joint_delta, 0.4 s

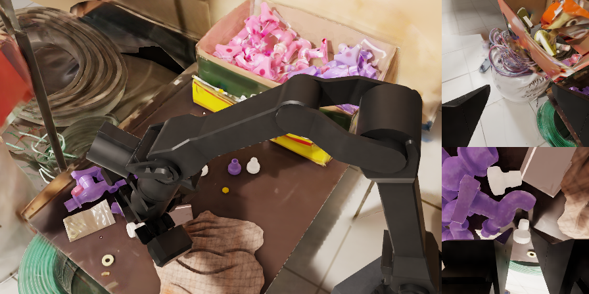R joints 41 114 72 -27 -5 125, 318 -10 19, 22 30 -93, -96 -8 -25, 21. L joints 0 70 75 -44 1 -1, 352 308 297, 78 -1 -63, 0 -100 2, 86. Camera -49 43 655, 54 -32 -78, -51 -86 0

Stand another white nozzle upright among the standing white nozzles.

R498469512457499498495
